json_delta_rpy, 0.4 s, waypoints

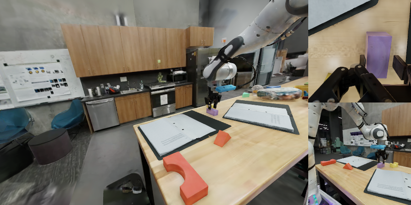R 542 -261 51, 1 0 -100, 24 97 1, 45. Camera 152 499 369, 81 -51 -30, -56 -82 -10

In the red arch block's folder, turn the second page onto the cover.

{"arm": {"position": {"x": 2.3, "y": 70.5, "z": 48.0}, "rotation": {"roll": -4.7, "pitch": 1.6, "yaw": 0.2}, "grip": 0.53}}
